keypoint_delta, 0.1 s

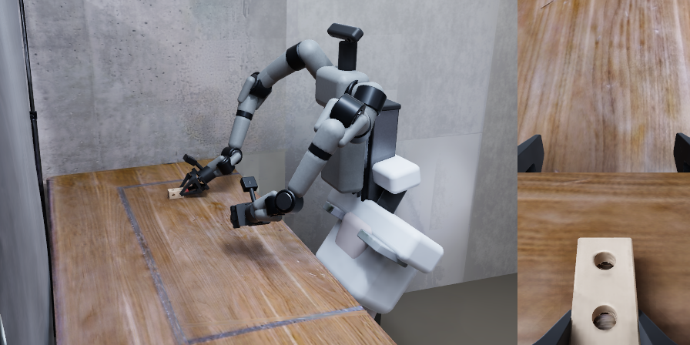R -285 805 2000, -81 49 -31, -35 1 94, 30. L -48 740 1620, -37 53 76, 91 6 40, 69. Camera 824, 0 34 94, 100 0 0

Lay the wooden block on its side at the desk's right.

R500500500510500474490500527 L500500500504500502496500498
